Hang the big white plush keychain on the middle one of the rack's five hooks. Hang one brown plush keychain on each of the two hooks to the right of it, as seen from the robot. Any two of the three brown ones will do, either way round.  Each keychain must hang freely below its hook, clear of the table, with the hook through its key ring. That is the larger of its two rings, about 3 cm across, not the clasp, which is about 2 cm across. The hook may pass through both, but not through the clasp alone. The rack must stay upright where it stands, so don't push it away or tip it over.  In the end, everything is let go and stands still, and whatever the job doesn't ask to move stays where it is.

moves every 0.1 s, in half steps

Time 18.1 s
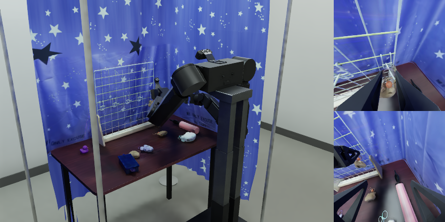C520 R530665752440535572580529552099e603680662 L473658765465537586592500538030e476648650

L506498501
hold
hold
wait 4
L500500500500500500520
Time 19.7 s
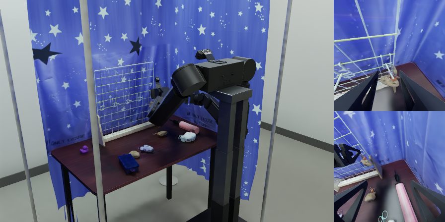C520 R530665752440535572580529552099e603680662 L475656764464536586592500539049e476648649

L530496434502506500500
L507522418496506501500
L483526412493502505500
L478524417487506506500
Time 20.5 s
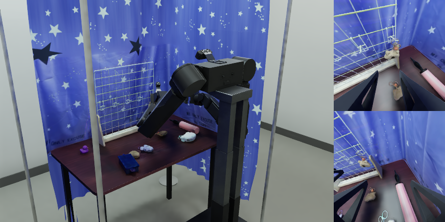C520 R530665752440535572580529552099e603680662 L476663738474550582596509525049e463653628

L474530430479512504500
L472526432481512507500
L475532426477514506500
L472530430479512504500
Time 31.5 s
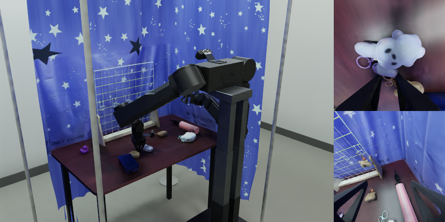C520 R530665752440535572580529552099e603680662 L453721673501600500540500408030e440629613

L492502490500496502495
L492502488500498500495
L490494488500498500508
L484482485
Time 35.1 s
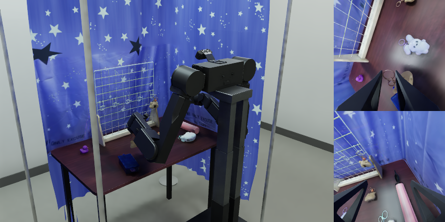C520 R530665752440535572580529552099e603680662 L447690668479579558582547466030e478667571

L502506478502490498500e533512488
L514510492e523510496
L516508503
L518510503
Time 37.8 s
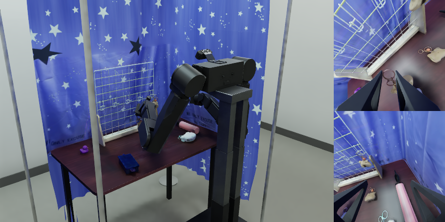C520 R530665752440535572580529552099e603680662 L452675712461561569588546509030e470665602

L528452592513488504500e470466590
L528452584511488504500e472462588
L527450578513488506500e475458585
L524450567513488506500e478456579
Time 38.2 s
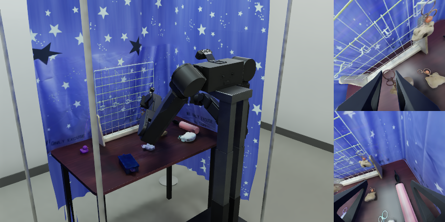C520 R530665752440535572580529552099e603680662 L456665727452552570586545525030e466659619

L524456557511490506500e481456572
L522458549511490506500e484458564
L519462542509492508500e488460557
L516466535507494507500e489462549
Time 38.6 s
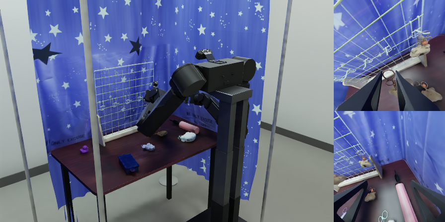C520 R530665752440535572580529552099e603680662 L460657736445545570582545536030e463652630

L510472526507494507500e491468539
L505478519505496507500e493474529
L504488513e495482517
L501492508e496490509
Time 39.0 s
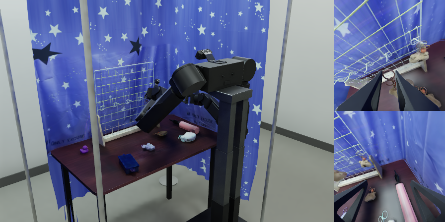C520 R530665752440535572580529552099e603680662 L462654738442542570580545540030e462648635

L497494506
L497494504
L497494504
L497494504
L497496504
hold
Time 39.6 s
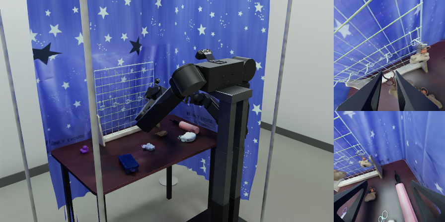C520 R530665752440535572580529552099e603680662 L461654739441541570580546540030e462647636

hold
hold
L492494513
L481492527
L474496534
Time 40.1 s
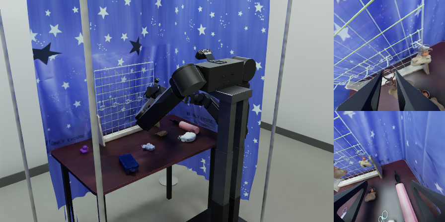C520 R530665752440535572580529552099e603680662 L460653742441541570579547539030e462646638

L472504530
L474508518
L476510512
L482508511
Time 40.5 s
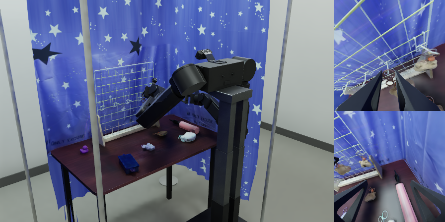C520 R530665752440535572580529552099e603680662 L457654746441541570579548539030e462644640

L482508509
L484506509
L487502506
L489504506
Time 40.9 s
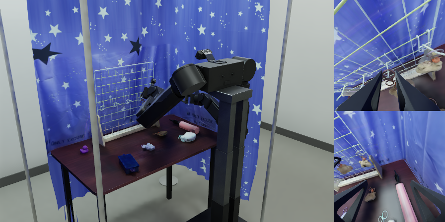C520 R530665752440535572580529552099e603680662 L455656748441541570579548539030e463644641

L488504508
L486506508
L489502504
L490500500
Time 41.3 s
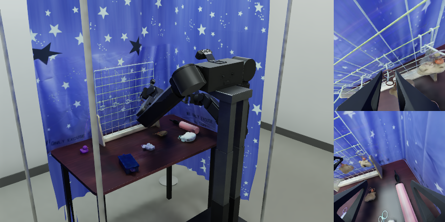C520 R530665752440535572580529552099e603680662 L454657749441541570579548539030e463644642

L494498501
L494498501
L496498501
L496496501
L498496500
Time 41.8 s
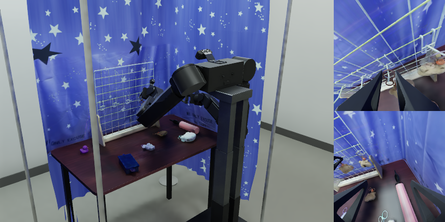C520 R530665752440535572580529552099e603680662 L453657749441541569579547539030e463644642

hold
hold
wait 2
L500500500502500498520
L500502500500500500520
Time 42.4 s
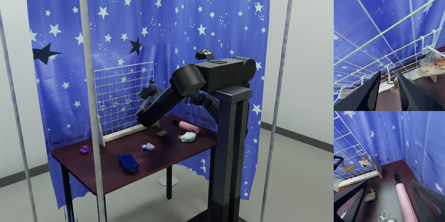C520 R530665752440535572580529552099e603680662 L453656749441541570579546540042e463644642

L500504498500500500512
hold
hold
L500504498
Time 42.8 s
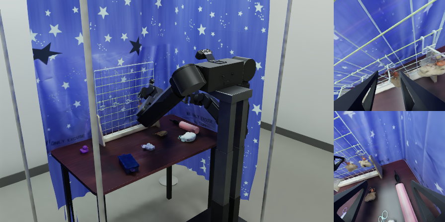C520 R530665752440535572580529552099e603680662 L453656749441541570579546540048e463644642

hold
L516500480
L531496461
L540498444500500498500
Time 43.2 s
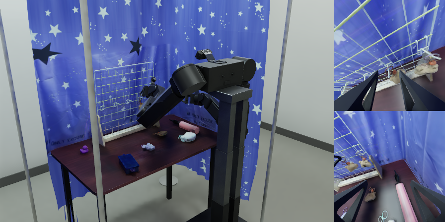C520 R530665752440535572580529552099e603680662 L457653746441541570580544541048e463645640

L535522427496500497500
L523526427494498497500
L519530428494496491500
L517530430494494487500
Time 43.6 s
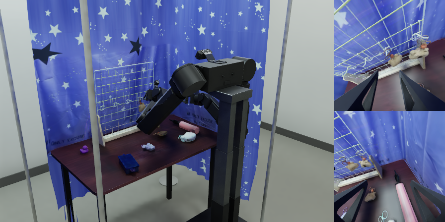C520 R530665752440535572580529552099e603680662 L463657734442547567581540542048e463651633

L513536427493492484500
L508540424491490482539
L505538426491488482539
L501534427493488482525
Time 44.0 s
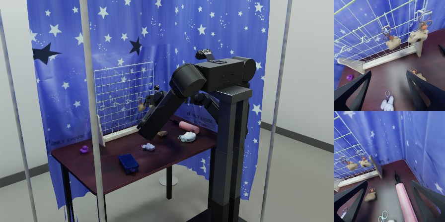C520 R530665752440535572580529552099e603680662 L467665721445559559583532546084e465656625

L499536427491488482506
L499538425491488482500
L499538427493490482500
L499540427491488482500
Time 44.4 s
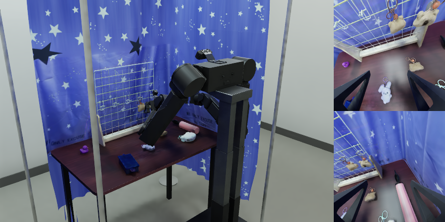C520 R530665752440535572580529552099e603680662 L469672708449569552583523551086e466660616

L499544425489488482500
L500542431491488482500
L501548429491488480500
L500550431491488482500
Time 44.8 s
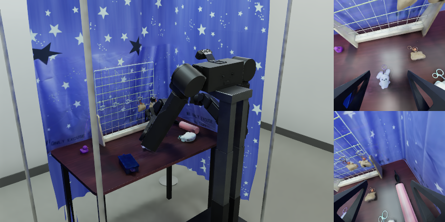C520 R530665752440535572580529552099e603680662 L471680697456578544581514556086e469664608

L499550429489488482500
L499554435489488482500
L495556438489488482500
L498560441489488482500
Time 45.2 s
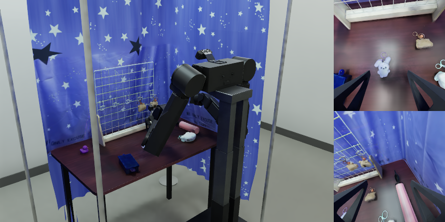C520 R530665752440535572580529552099e603680662 L474691686466587536579505562086e471667600

L491554448490488486500
L494550456490492488500
L488542465493492493500
L488540467493492495500e488492477
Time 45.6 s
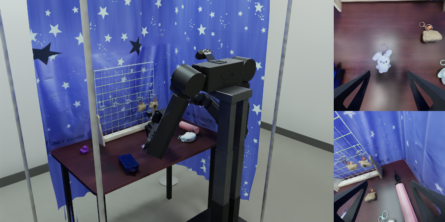C520 R530665752440535572580529552099e603680662 L475698681473591532575499566086e474668595

L485530471492494497500e480488484
L486524475492500501500
L492522478
L493524481
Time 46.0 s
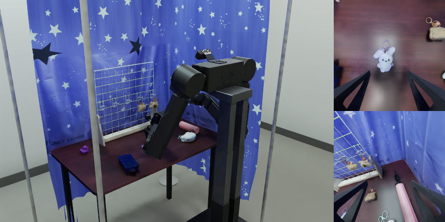C520 R530665752440535572580529552099e603680662 L474701679474591531574499567086e473667593

L492524478494498499500
L493528472492498499500e484490487
L492526474e480488488
L488520477493500503500
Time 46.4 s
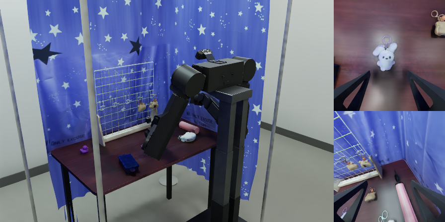C520 R530665752440535572580529552099e603680662 L475705677475592529574498568087e472667592

L491512484
L492508488
L492508488
L492508488
L492508488
L492506488
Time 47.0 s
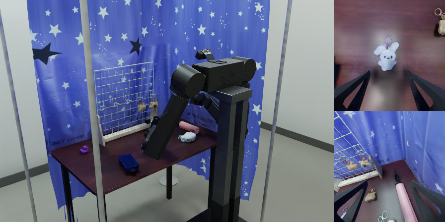C520 R530665752440535572580529552099e603680662 L474706676475593528573499568087e472667591

L495504493
hold
hold
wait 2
L495518503500500500495
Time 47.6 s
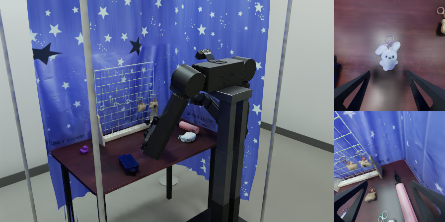C520 R530665752440535572580529552099e603680662 L474707675475593528574500568086e471666591

L490536508500498500495
L484546511500494500495
L487548516500492498495
L499542516501494496495
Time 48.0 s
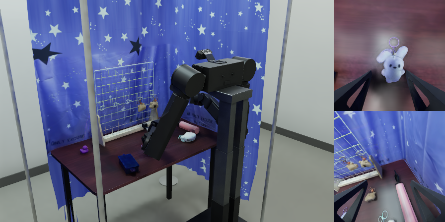C520 R530665752440535572580529552099e603680662 L469715677472592527572502569078e472667591

L507536516
L508518510501496496495
L509506508501496496495
L514498511503498496495
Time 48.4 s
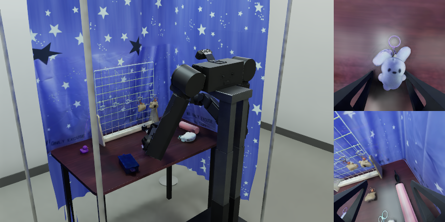C520 R530665752440535572580529552099e603680662 L468718677472592526572502570072e474668592

L512498510502498498495
L512498510503498496495
L512498510503500496495
L509498508502500498495
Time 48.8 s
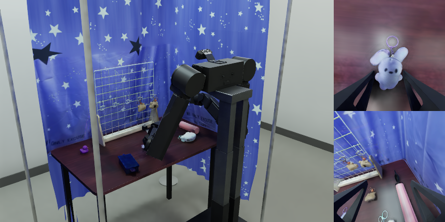C520 R530665752440535572580529552099e603680662 L469718678473592527571500570064e474668593

L504500503500500500495
L504498503500500500495
L502498502500500500495
L500498502500500500495
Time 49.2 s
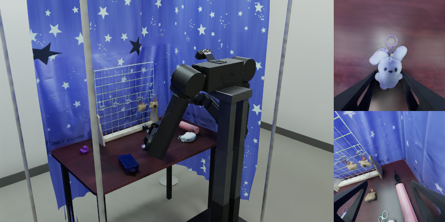C520 R530665752440535572580529552099e603680662 L470718679473593527571500570058e475669593

L500500500500500500495
L500498502500500500495
hold
hold
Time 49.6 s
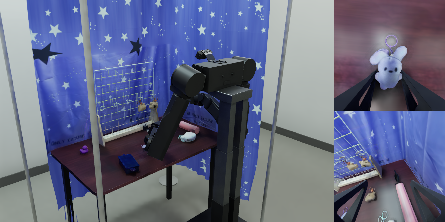C520 R530665752440535572580529552099e603680662 L470718679473593527571500570055e475669593

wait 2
L494498491502488500500
L489496480502478500500
L492502474500476498500
L497506473498478498500
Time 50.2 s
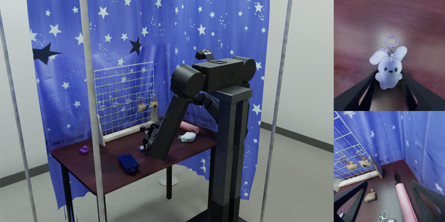C520 R530665752440535572580529552099e603680662 L467718675469592522560501580055e477670592

L501502486500488498525
L503502494500498498525
L503502496500500498516
hold
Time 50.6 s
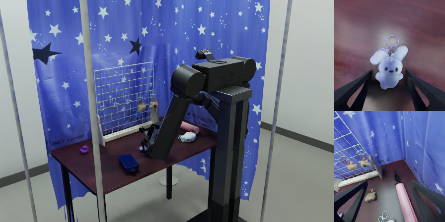C520 R530665752440535572580529552099e603680662 L467718674468592521557501582079e478670592

L503500496
L505500497
L502500498
L503474496
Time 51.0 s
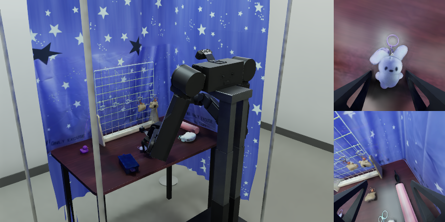C520 R530665752440535572580529552099e603680662 L468718673470593521557500582079e477670592

L503450494
L488414500506504509500
L475400493508508514500
L450400497517512521500e427452479
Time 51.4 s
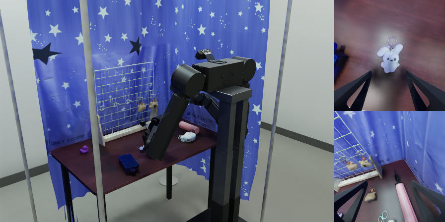C520 R530665752440535572580529552099e603680662 L468704672468592524558499581079e472667590

L441414498523514529500e440456463
L440432483521514530500
L440438481521514528500
L437442477522512524500
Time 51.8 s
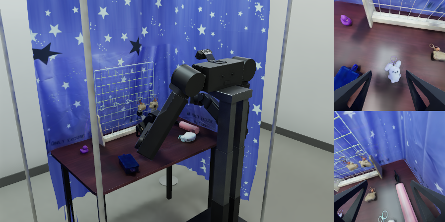C520 R530665752440535572580529552099e603680662 L457690672455577544567496574079e465661582

L430446471520510526500
L428446473519508528500
L429446475520510526500
L430450473520510526500
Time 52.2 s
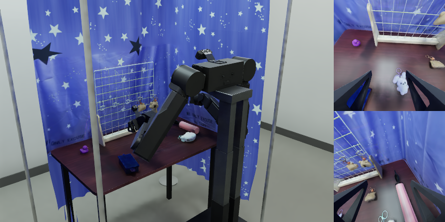C520 R530665752440535572580529552099e603680662 L445679670448560561574496567079e462655569

L424448470517508528500
L436458474511504520500
L443464478507502516500
L466480486503502509500
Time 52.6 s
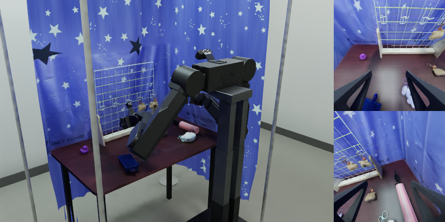C520 R530665752440535572580529552099e603680662 L435671668444546569577498564079e460649560

L478496486
L489502492
L491502492
L491502492
L491502492
L491502492
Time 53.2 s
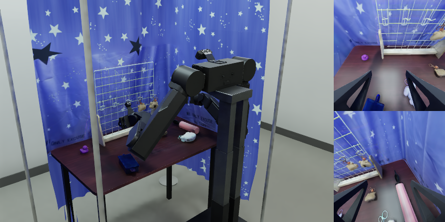C520 R530665752440535572580529552099e603680662 L434670667444546569577499564079e459647559

L495502495
L498502498
hold
hold
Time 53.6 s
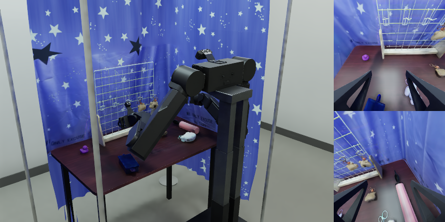C520 R530665752440535572580529552099e602680662 L433670666443546568577500564079e459647559

R491520484493498493460
R484538467484496485460
R474548453477492480466
R469552448473492479486e500500510
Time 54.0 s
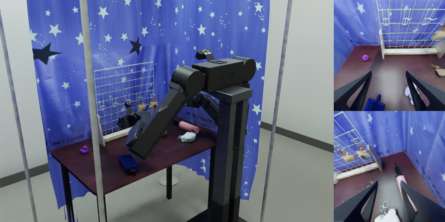C520 R527672746444550566582527550051e601680661 L433670666443546568577500564079e459647559

R472552450474492477500e502500521
R470554450476486473500
R477558457474490473500
R475560459474492475500
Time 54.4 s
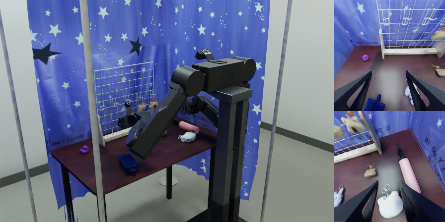C520 R525684736452572550584521550049e600680663 L433670666443546568577500564079e459647559

R468556464474492477500e483498536
R471556468474492477500e486498544
R480534486489490484500
R491534494490494486500
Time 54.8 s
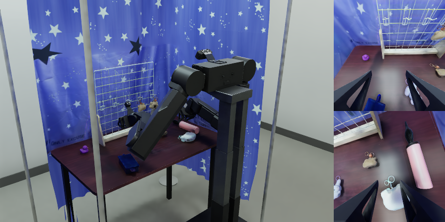C520 R520694730460584536584519551049e598680668 L433670666443546568577500564079e459647559

R494538491487494483500
R491536494487496483500e495496540
R490524498492496488500e499494540
R492520501496494491500
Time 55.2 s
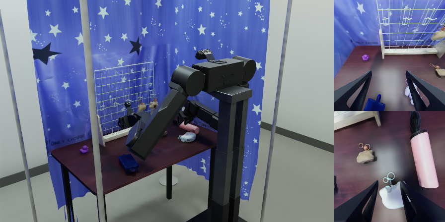C520 R520700728468590528585515551049e597679672 L433670666443546568577500564079e459647559

R492520497495498495500
R491518496495498495500
R491514496494496497500e500496524
R490512498496496497500e501494529
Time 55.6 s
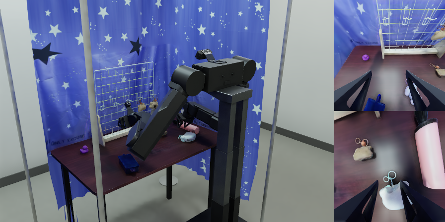C520 R519704727470592524585515551049e597679674 L433670666443546568577500564079e459647559

R493512503499496494500
R496514501497498495500
R492506501
R494502501
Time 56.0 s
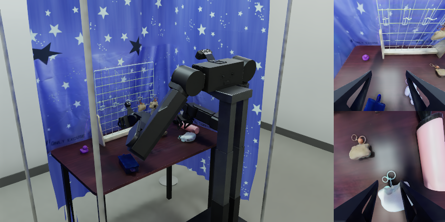C520 R520706727472593522585513552049e597679676 L433670666443546568577500564079e459647559

R491498503
R491498503
R491498503
R493496503
R494498501
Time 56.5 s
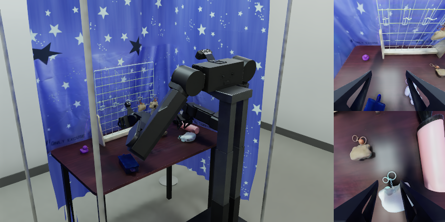C520 R519706727472593522584513552049e597679676 L433670666443546568577500564079e459647559

hold
hold
hold
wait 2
R498514510494504491500
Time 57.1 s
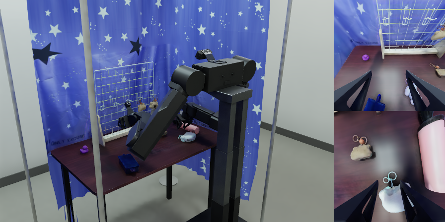C520 R519706727473594521585513552049e596679677 L433670666443546568577500564079e459647559

R496530520487508481500
R494540523488510476500
R496542511488510476500
R499534496488506486500e482492521
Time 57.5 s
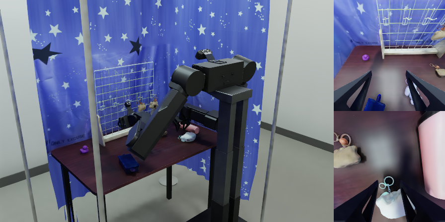C520 R518713730487598514589506545049e589677683 L433670666443546568577500564079e459647559

R501530494492504488500e488492522
R502526498492504486500
R507522505494506487500
R503518505497502491500
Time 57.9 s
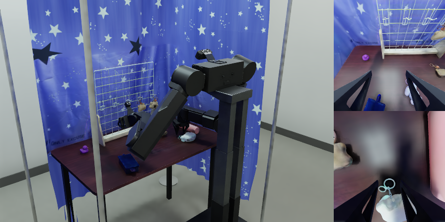C520 R518717730494599509591502542049e587676686 L433670666443546568577500564079e459647559

R504518501
R502518498
R500512498e504496513
R501512496e503496515
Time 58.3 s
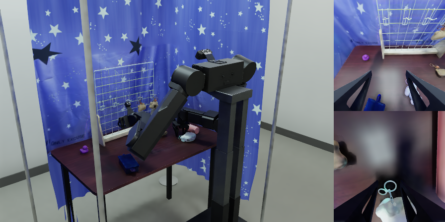C520 R517720729495600507591502542049e586676687 L433670666443546568577500564079e459647559

R504512503
R507510507
R506506503
R506506503
